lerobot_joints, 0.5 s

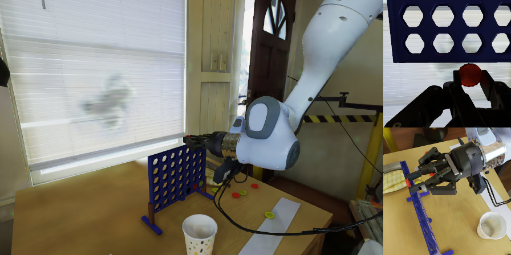R joints 6 14 7 -136 -142 121 161, 663 46 268, 94 -31 -12, 32 95 0, 31. Camera 363 636 479, 43 -87 -25, -89 -45 1
{"j1.pos": 6.2, "j2.pos": 14.2, "j3.pos": 7.5, "j4.pos": -135.7, "j5.pos": -141.9, "j6.pos": 120.6, "j7.pos": 160.5, "grip.pos": 35}

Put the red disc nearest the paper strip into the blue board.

{"j1.pos": 6.2, "j2.pos": 15.4, "j3.pos": 7.6, "j4.pos": -135.6, "j5.pos": -142.2, "j6.pos": 119.6, "j7.pos": 161.2, "grip.pos": 0}
